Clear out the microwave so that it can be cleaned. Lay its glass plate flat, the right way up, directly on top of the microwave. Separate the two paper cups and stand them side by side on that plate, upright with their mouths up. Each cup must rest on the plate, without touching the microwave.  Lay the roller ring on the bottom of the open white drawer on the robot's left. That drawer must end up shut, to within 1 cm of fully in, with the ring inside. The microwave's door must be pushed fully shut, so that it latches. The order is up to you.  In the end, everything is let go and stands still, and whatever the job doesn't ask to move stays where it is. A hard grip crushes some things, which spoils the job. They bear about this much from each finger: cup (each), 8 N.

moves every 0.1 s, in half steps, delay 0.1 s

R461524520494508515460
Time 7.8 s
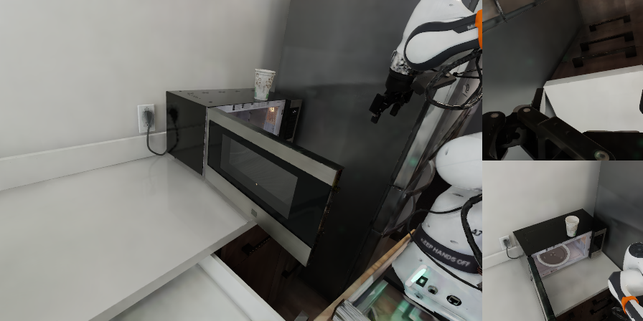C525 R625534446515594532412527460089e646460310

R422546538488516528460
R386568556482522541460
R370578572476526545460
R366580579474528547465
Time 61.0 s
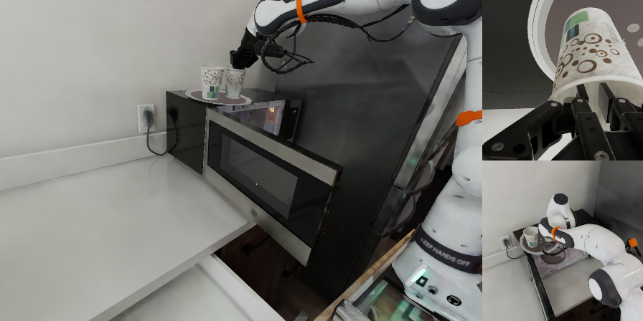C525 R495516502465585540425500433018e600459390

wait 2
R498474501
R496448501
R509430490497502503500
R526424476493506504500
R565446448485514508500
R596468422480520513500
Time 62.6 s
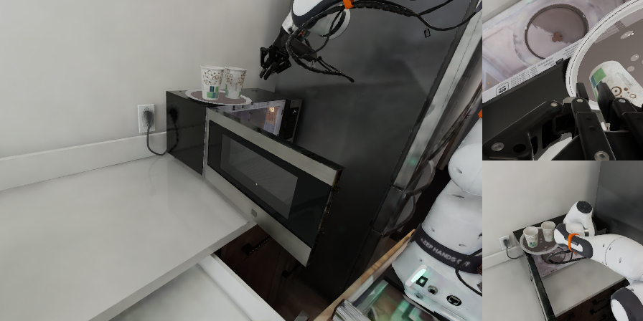C525 R523516485462585536409473469018e618447368

R520612489474554524500
R512610495474554524500
R506612502474554524500
R505614506474554524500
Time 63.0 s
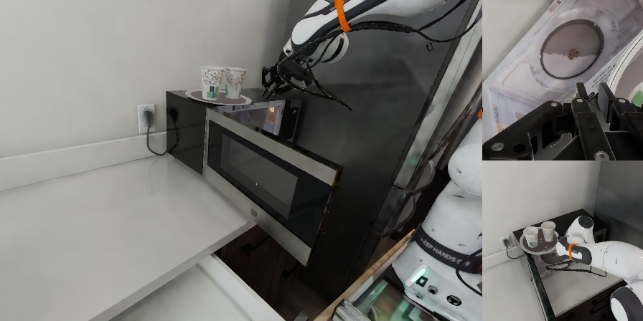C525 R527533484463586536408461498018e617448370

R499618510474554524500
R496622513474554524500
R486626519474552524500
R476628524477548522500
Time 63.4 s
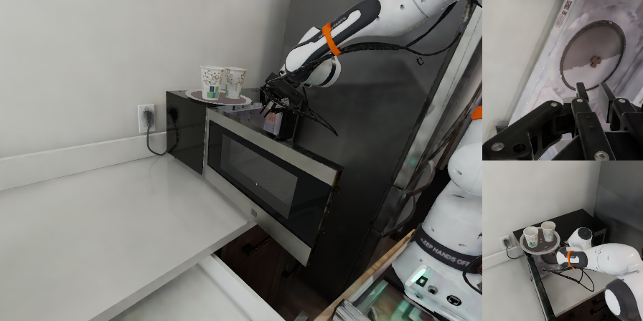C525 R528552485465586536415454527018e613450377

R462624529482542520500
R451620533484536518500
R439612538487530517500
R435606545489526516500
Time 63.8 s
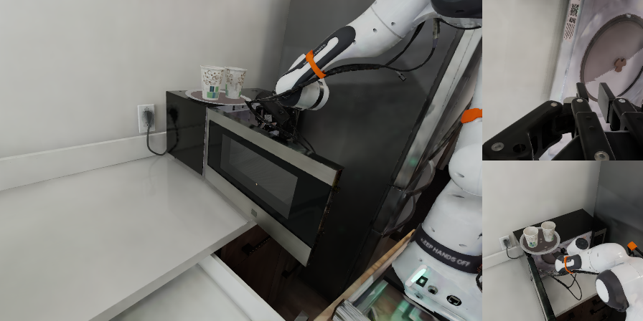C525 R525570488465587536427451547018e605457387

R431604551490522514500
R430604552492520512500
R445574544493516510500
R463544533496512507500
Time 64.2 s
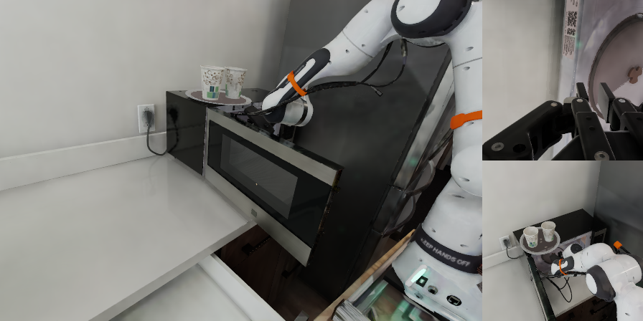C525 R517586492464586536434450556018e597466397

R476516524496508505500
R487498517496506505500
R491492510496504505500
R492496506496504505500
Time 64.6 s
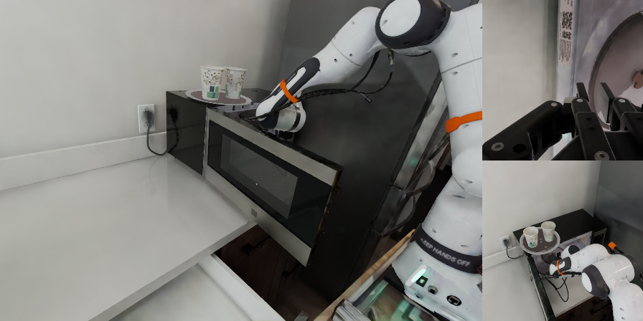C525 R514590495463586536437448558018e593470401

R493500502
R494504498
R497504497
R501504498
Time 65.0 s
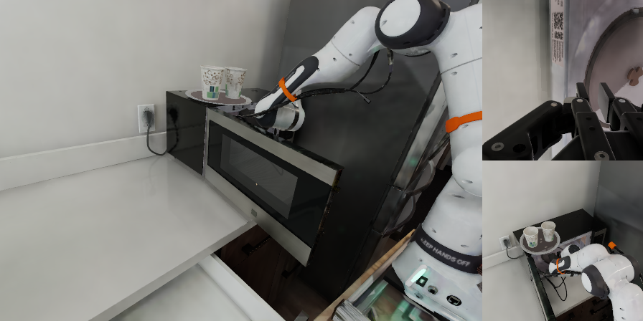C525 R513589496463585537439448560018e593471401

hold
hold
hold
hold
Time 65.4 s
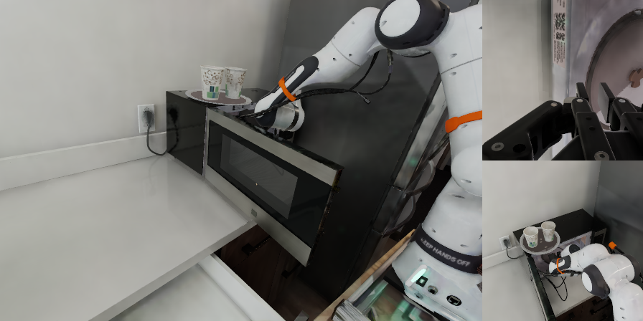C525 R513590496462586536438448559018e593471401

hold
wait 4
R501514519497500495500
R501530540492500491500
R498540558493500490500
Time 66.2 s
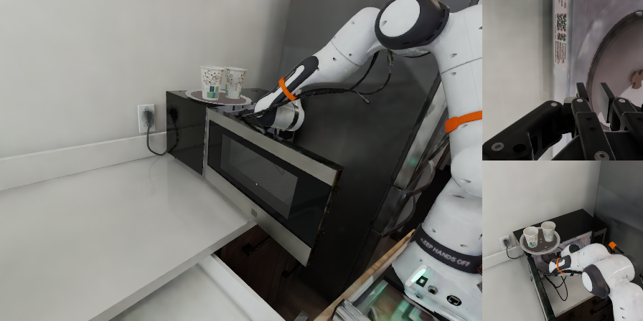C525 R513590496463586534438450560018e593471402

R495546565495500490500
R491540554498500491500
R484538541500500492500
R480534534502498494500
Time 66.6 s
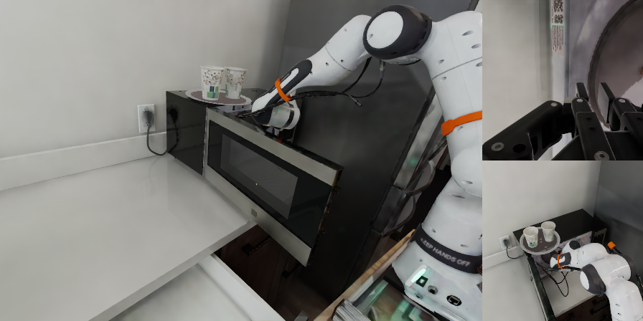C525 R514595503466589530437455563018e591476406

R483526524
R485522523
R487520521
R491514518
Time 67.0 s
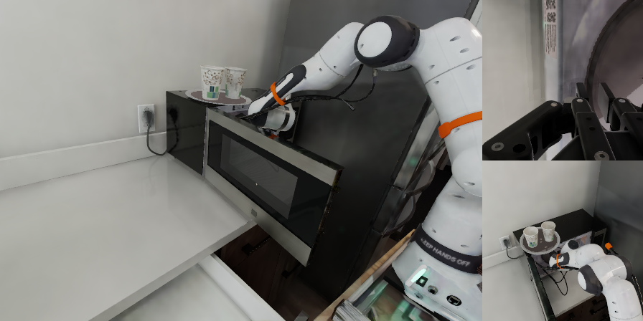C525 R511599505466589529436455563018e589481408

R493516517504500495500
R493516517504500495500
R496516513504500495500
R494520515504500495500
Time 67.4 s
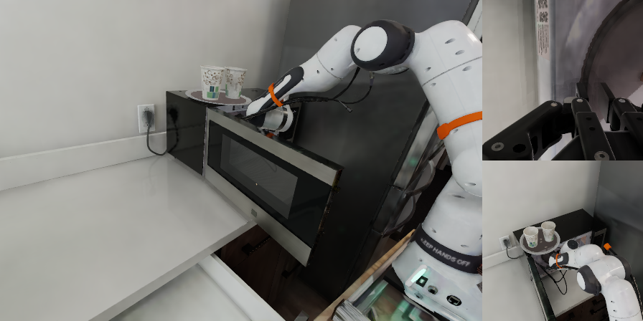C525 R510600507466589530436455562018e588483409

R494522515504500495500
R496522513502500494500
R499520510502500494500
R502518507502500494500
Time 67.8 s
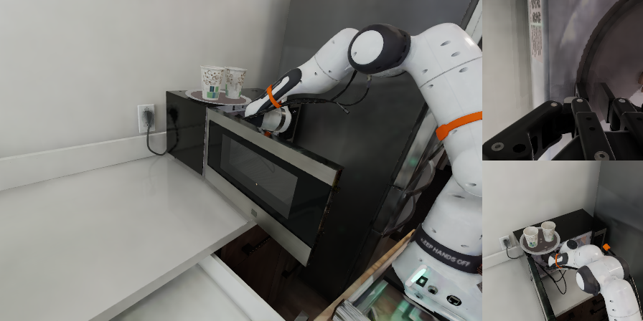C525 R508601508465589530436454562018e587484410

R505514506502500494500
R507514504502500494500
R507514504502500494500
R507514504502502494500
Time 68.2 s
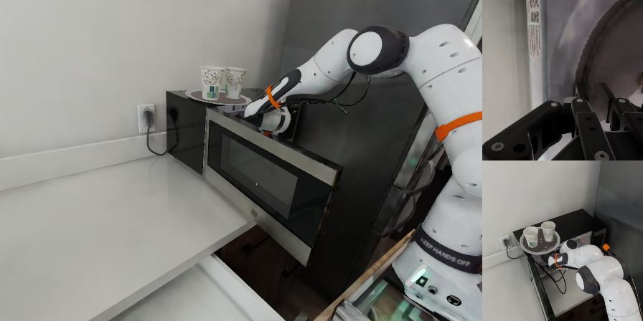C525 R508601509466589530436455561018e587485410

R505514504
R506514502
R504514501
R504514499
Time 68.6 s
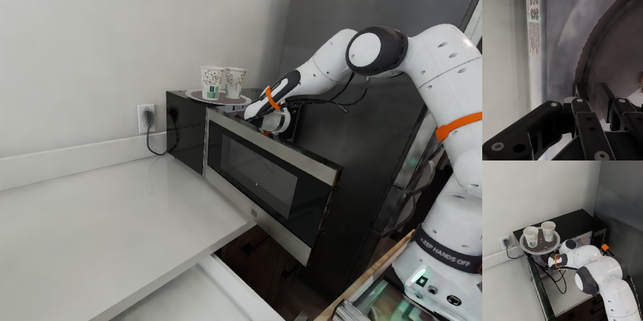C525 R508601509467589531435455561018e586485409

R504514499
R504514499
R504514499
R507518496500502500482
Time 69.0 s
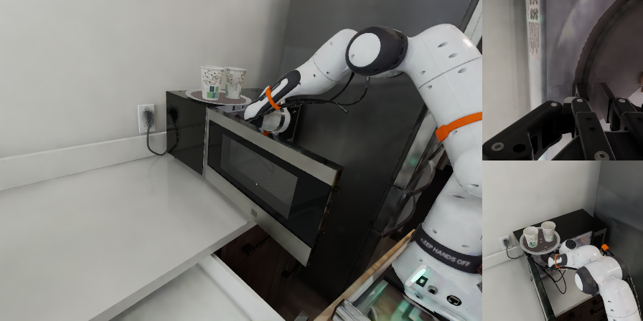C525 R508601509467589531435455561018e586485409

R511522491500500500482
R509520490500500500484
R507518490500500500491
R512500487500500500491
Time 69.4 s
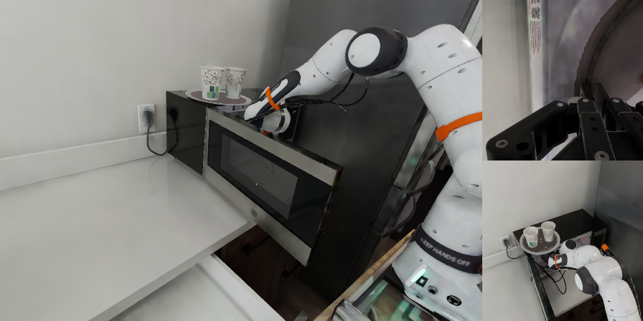C525 R508602509468589531435455562009e586485409

R515480484500500500491
R532468463
R549454441
R548454443
R557450425
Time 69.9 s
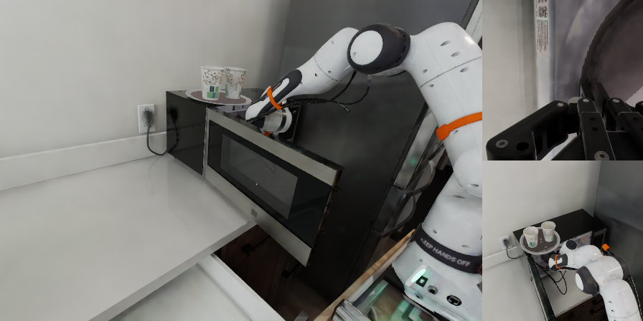C525 R510601507468590531435456562009e587483408

R567452415
R564450417
R564442410503498505491
R565436407505498506491
